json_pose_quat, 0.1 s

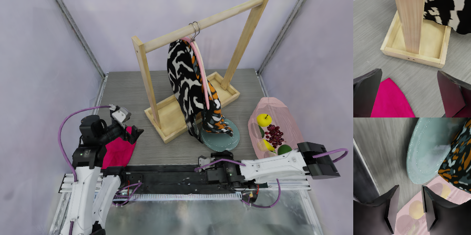R 113 -212 62, 70 1 -71, 71 -1 70, 36. L 213 216 234, 72 -60 -35, -66 -74 -8, 86. Camera -113 16 852, 50 2 -87, -1 -100 -2
{"right": {"position": [0.113, -0.212, 0.062], "rotation": [0.263, 0.655, 0.654, 0.272], "gripper": 0.036}, "left": {"position": [0.213, 0.216, 0.234], "rotation": [0.174, 0.759, -0.313, 0.543], "gripper": 0.086}}

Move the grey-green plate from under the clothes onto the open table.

{"right": {"position": [0.114, -0.216, 0.063], "rotation": [0.272, 0.653, 0.654, 0.268]}}
